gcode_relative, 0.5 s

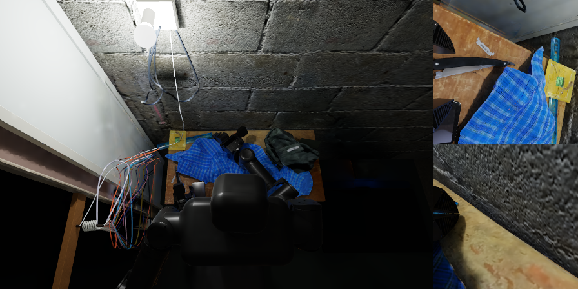R 543 72 13, 56 48 -68, -52 -44 -73, 0. L 210 235 64, 63 15 -76, 24 -97 1, 57. Camera -36 55 1306, 37 0 -93, -1 -100 -1

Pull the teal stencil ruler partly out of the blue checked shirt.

T1 G91 G1 X-8.4 Y44.0 Z0.3 A0.1 B0.0 C0.1 S0.0
T2 G91 G1 X6.9 Y14.8 Z0.8 A0.4 B-2.4 C1.7 S50.1
